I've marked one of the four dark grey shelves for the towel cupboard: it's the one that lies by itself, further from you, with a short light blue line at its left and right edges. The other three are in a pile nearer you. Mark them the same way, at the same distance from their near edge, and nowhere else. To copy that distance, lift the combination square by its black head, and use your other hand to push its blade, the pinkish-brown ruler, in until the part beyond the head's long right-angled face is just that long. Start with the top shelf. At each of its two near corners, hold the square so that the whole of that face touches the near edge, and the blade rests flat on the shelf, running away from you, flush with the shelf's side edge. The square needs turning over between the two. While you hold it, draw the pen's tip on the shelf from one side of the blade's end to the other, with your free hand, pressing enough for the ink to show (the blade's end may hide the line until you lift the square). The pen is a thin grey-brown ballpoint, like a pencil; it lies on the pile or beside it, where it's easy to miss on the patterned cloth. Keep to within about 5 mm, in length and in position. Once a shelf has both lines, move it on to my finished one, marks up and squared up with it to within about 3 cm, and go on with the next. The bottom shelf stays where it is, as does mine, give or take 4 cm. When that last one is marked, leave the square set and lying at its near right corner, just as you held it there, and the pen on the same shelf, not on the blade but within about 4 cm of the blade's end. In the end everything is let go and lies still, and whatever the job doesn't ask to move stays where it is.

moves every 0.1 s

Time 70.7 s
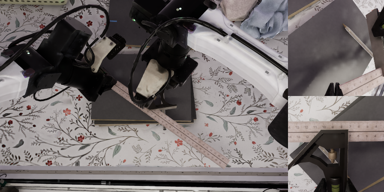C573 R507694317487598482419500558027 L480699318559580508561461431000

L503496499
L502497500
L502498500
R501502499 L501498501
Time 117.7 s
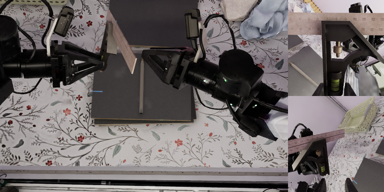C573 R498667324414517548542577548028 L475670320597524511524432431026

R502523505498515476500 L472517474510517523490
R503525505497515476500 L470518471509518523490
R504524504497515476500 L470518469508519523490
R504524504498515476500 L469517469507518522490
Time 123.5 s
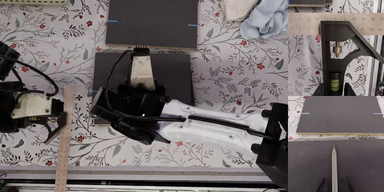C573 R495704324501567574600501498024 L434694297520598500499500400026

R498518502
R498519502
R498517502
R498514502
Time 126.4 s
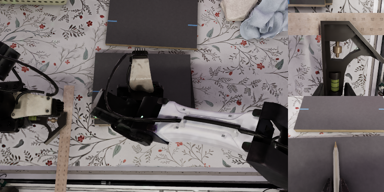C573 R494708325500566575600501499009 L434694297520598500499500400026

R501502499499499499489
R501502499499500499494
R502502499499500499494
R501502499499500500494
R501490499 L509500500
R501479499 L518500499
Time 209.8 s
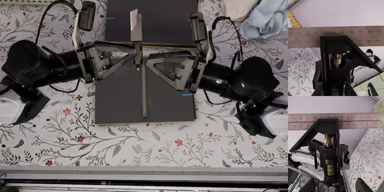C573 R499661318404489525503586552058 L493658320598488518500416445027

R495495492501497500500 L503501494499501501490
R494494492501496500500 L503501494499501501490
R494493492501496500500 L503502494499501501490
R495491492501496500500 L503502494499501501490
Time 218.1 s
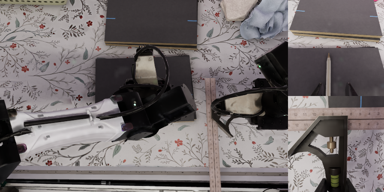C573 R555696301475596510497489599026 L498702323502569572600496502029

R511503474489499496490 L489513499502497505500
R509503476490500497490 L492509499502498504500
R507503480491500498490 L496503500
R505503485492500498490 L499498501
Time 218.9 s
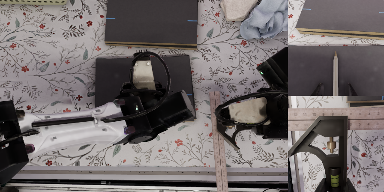C573 R558697295478598500496499600026 L496705322497568574600500504029

hold
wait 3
L501504500499500500495
L501508500500500499495
L501511500
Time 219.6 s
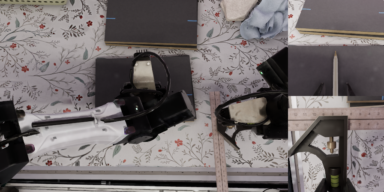C573 R558697295478598500496499600026 L496706322497568574600500504024

L501514500
L501515500
L501516500
L501515500
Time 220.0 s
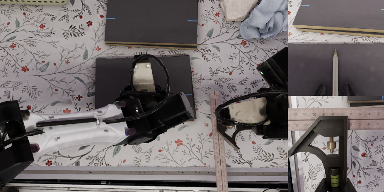C573 R557697295478598500496499600026 L496708322497568574600500504024

L501514500
L501510500
L501508500
L501506500
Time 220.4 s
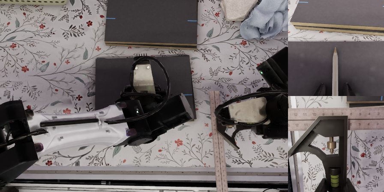C573 R557697295478598501496498600026 L496710322497568574600500504024

L501506500
L500506500
L500506500
L500505499
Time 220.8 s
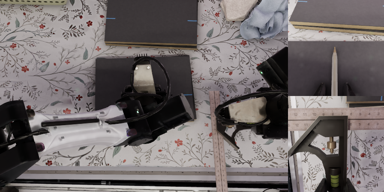C573 R557697295478598501496498600026 L496711322498567574600499504024

L500503499
hold
hold
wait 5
L500501500499500500476
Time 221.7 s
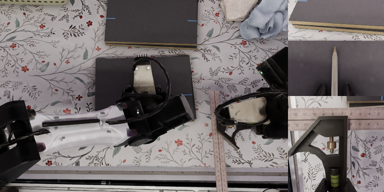C573 R557697295478598501496498600026 L496711322497567574600499504018

L500501500499500500476
L500501500499501500489
L500501499499501501494
L500501500499501501494
L500501499499501501494
R491500500 L500490499
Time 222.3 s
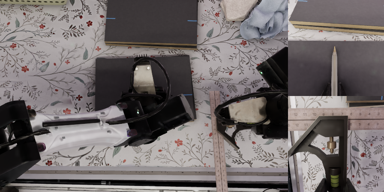C573 R557697295478598501496498600026 L496711322497567574600499504007

R483500500 L500478499
R468500499500500502490 L497467501498502501494
R457497501502500503490 L494457502496504501494
R463492506503501504490 L495457503497504499494
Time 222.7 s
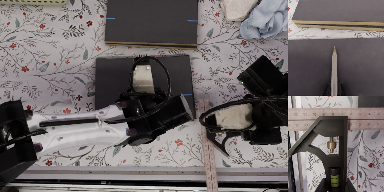C573 R551700292481598497493502600026 L495710321496570571600503502007

R458488510505502506490 L494456504496509498494
R456487511505503506490 L490461505494513498494
R458488510505502506490 L487470506493513500494
R452488508505501506490 L485475506492515500494
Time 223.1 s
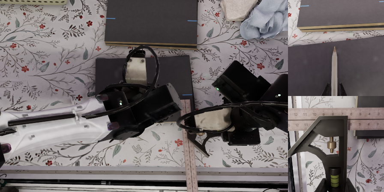C573 R540700292479598498493501600026 L491703321502575566600504492007

R451488509505502506490 L488478505492518500494
R455487509505502506490 L490481502493517500494
R451487509505502507490 L490478503492518499494
R450487508505502507490 L492476503492519497494
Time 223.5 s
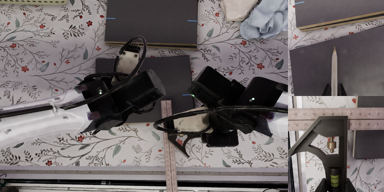C573 R529701291478598499494500600026 L486702320509582557597505477007

R454487509505501506490 L492478502493517497494
R450487508505501507490 L490478502493518498494
R449486508505501507490 L490479501492520499494
R453485508505501507490 L490481500492518499494
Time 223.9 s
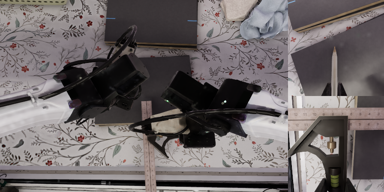C573 R517701291477597499493499600026 L483700321516587547593502463007

R449485507505501508490 L486482499491519500494
R449485507505501507490 L484482498491520500494
R453485507505501507490 L487482497492519500494
R451486506504501507490 L485480497491520500494
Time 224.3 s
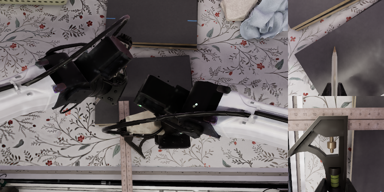C573 R505702290475597501493497600026 L478700321520592534586500449007

R451486505504501507490 L484479496490522500494
R459485506504501506490 L489478497493519498494
R460486505504501506490 L489473500493520497494
R464488504503501505490 L489471499492522497494
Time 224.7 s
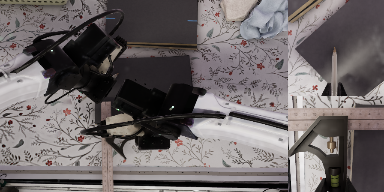C573 R495702290474596501493497600026 L472700319521596519577496436007

R468493506503501503490 L486469499490525497494
R473499506502501502490 L482472499488526498494
R486504508501501500490 L480478495486527500494
R494506510501502499490 L479484492484528501494
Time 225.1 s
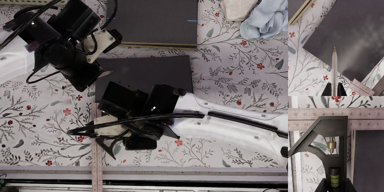C573 R490707290476597500493498600026 L467694321523597505563489423007

R495503510501502500490 L478488489483529502494
R494499511502502501490 L476487487483529502494
R493496511502502502490 L480492487485526501494
R493494511502502502490 L486497486487521499494
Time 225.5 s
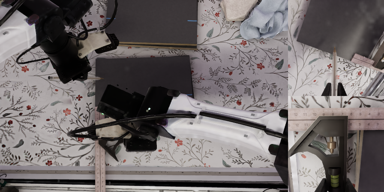C573 R491711290480598499493500600026 L461695321518597486544479413007

R493492512503502503490 L491499487490515498494
R493492512503502503490 L497499490493510497494
R494493511502502502490 L501496494496506496494
R494493512502502502490 L503497496498503496494
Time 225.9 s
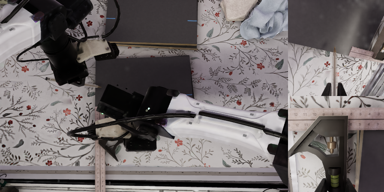C573 R490712290480598499494500600026 L459697318515597479536475410007

R494494512502502502490 L503499495498502496494
R495495511502502502490 L504501495498502497494
R496496511 L504503494497501497494
R496496511 L505501496498501496494
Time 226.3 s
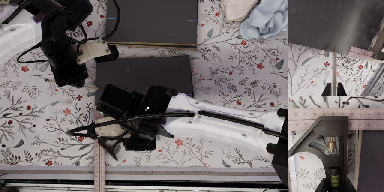C573 R490712290480598499494500600026 L459698318515596478535474410007

R496496511 L504499497498501496494
R496496510 L504497496498501496494
R496496510 L504496497498501496494
R496496510 L504496496498501497494
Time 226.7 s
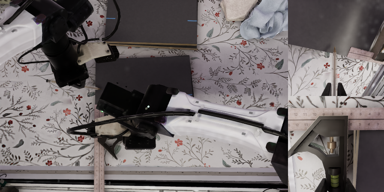C573 R490712292479598499495499600026 L459699318515596478535474410007

R496495508 L503496496498501497494
R497495504 L502496496498501497494
R497495501 L502496498
R497495498 L501497499
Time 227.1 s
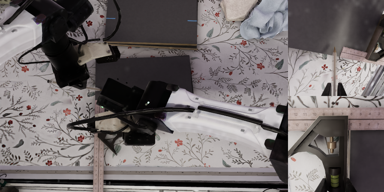C573 R490712294479598501496498600026 L460699317517596477534472410007

R497495498 L500497500
R497495499 L500498500
R498495499 L499498501
R498496499 L499498501
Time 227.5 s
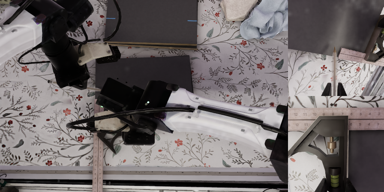C573 R490712294479598501496498600026 L461699317518595476533471410007

R499497499 L499498501
R499497499
R499497499
R500497499
R500497499
R499497499
R500498499
R500497499
R500497499
R500498499
R501498502 L501500499
R502500504500500500490 L501500498
R503500505 L501502496
R503501505 L500503496
R503502504500499499490 L500504495
R503502505 L501504495
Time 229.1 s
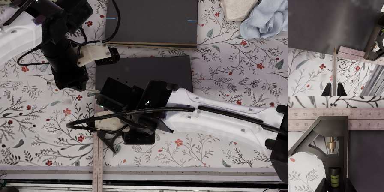C573 R490711294479598501496498600026 L460699316517595475533471410007

R504503506 L502505495
R504504506 L503505495
R504504506 L504504496
R503504504 L504503498
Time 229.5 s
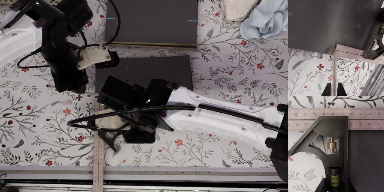C573 R490711295479598501496498600026 L460700315517595475533471410007

R503504504 L503502499
R503504504 L502501499
R503504504 L502501498
R503504503 L502501498
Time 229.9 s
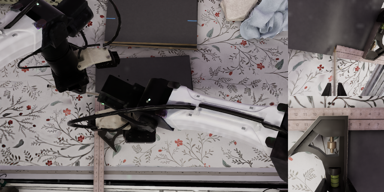C573 R490711295479598501495498600026 L460700315517595475533471410007

R503504503 L502501498
R502504502 L502501500
R502504502
R502503502
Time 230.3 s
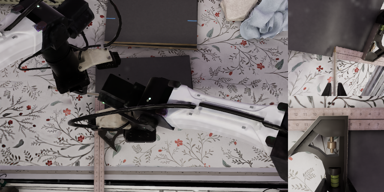C573 R490711295479598501495498600026 L461700314518596476533472410007

R502503502
R502503502
R502503502
R502503501
R501503500
R501503500
R501503500 L498499504
R501503500 L497496508
R501503500 L497494512
R501503500 L498492515
R500495496 L498494513
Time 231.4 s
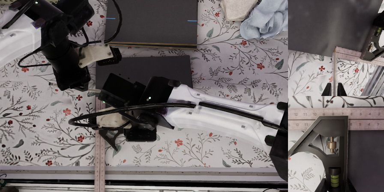C573 R490712296479598501495498600026 L462698316519596478533473410007

R498486492499499499490 L496500509
R498479491 L495504505
R497473490 L496505504
R496470490 L497504505
